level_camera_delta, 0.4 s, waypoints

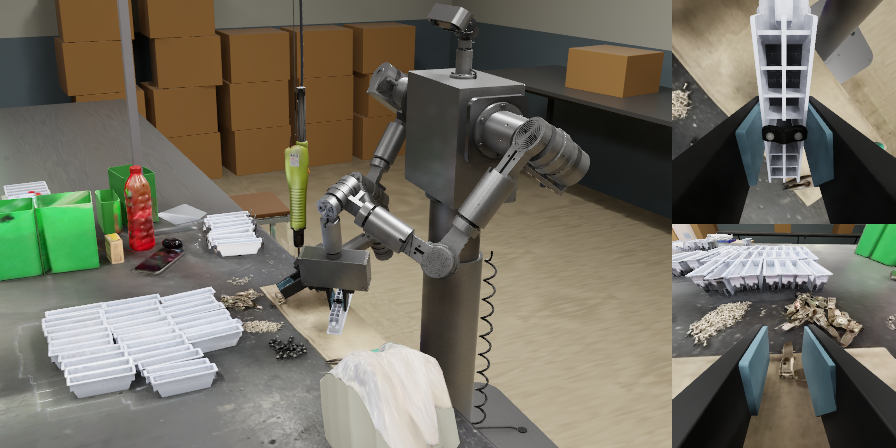R -130 826 1776, -85 42 -32, -35 -1 94, 24. L 7 777 1597, 8 94 33, 97 0 -23, 24. Camera 871, 0 34 94, 100 0 0

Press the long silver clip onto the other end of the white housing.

R496504500499503501501 L500500500500500501490
